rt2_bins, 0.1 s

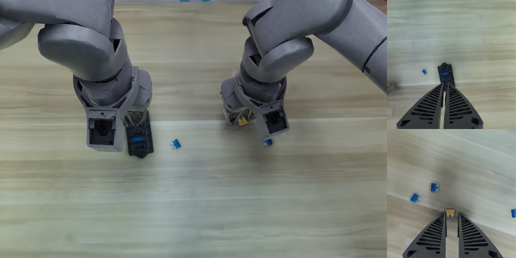R 247 -277 15, 0 2 -100, -15 99 2, 27. L 249 -57 121, 0 -1 -100, 23 97 -1, 7. Base. Camera 35 -121 786, 25 -7 -96, -19 -98 2

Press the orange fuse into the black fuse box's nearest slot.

0 128 128 128 128 128 128 192 128 128 128 128 128 128 241 128 128 128
